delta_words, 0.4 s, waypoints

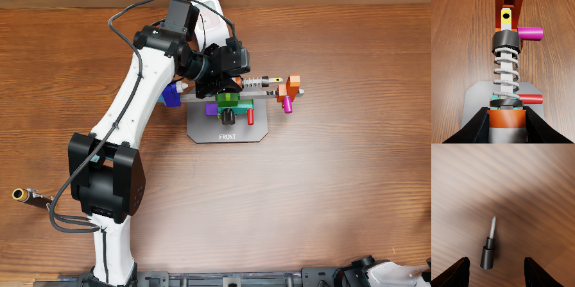R 537 825 84, -5 98 18, 81 -6 58, 43. L 45 718 375, 75 66 2, 3 -1 -100, 25. Camera 896, 0 95 31, 100 0 0

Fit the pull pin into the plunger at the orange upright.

R right 11 near 18 tipaway 2 cw 4 tipleft 3 open 1 L right 0 close 25
